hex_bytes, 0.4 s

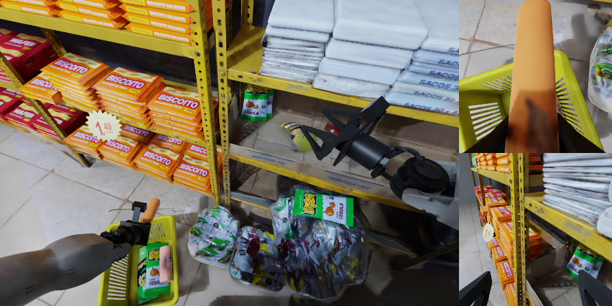R 195 359 358, -67 3 74, 74 0 67, 75. L -320 845 285, -2 85 52, 98 11 -14, 37. Base. Camera 1242, 0 80 60, 100 0 0

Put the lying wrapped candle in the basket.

8008008008008008002755977798DC848857666B5D800800800
